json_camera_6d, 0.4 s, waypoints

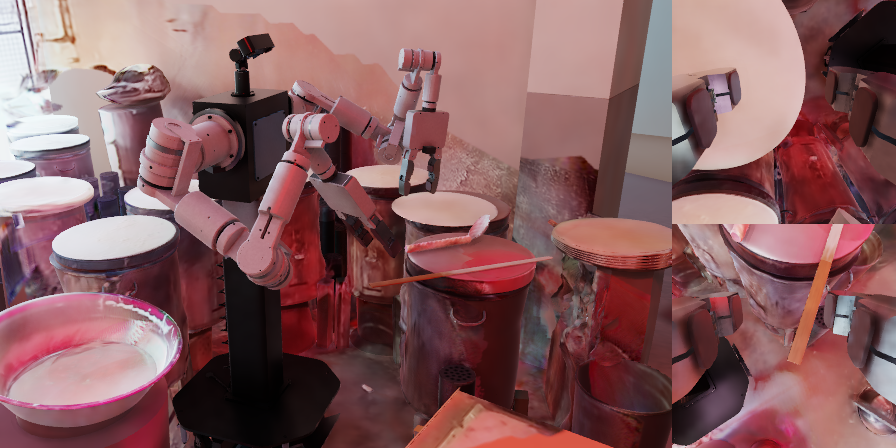R 123 61 1748, 50 64 59, 60 23 -76, 101. L 287 -116 2232, -8 94 33, -88 8 -46, 102. Camera 1569, 0 -94 -34
{"right": {"position": [0.123, 0.061, 1.748], "rotation": [0.626, -0.732, 0.269, 0.601, 0.233, -0.765], "gripper": 0.101}, "left": {"position": [0.287, -0.116, 2.232], "rotation": [0.461, 0.331, -0.823, -0.883, 0.083, -0.462], "gripper": 0.102}}

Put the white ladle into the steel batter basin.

{"right": {"position": [0.240, 0.061, 1.844], "rotation": [0.559, -0.829, 0.028, 0.466, 0.286, -0.838], "gripper": 0.100}, "left": {"position": [0.287, -0.116, 2.232], "rotation": [0.461, 0.331, -0.823, -0.883, 0.082, -0.462], "gripper": 0.102}}
